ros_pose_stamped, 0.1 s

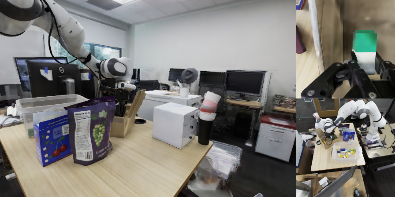R 633 -55 64, -29 -14 -95, 84 43 -33, 33. Camera 126 -591 351, 80 56 -21, 58 -82 4
pose: {position: {x: 0.6335, y: -0.0554, z: 0.0640}, orientation: {x: -0.517, y: -0.840, z: 0.138, w: 0.091}}
gripper: {position: 0.0331}

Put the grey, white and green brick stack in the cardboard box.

pose: {position: {x: 0.6413, y: -0.0569, z: 0.0462}, orientation: {x: -0.516, y: -0.842, z: 0.133, w: 0.083}}
gripper: {position: 0.0004}
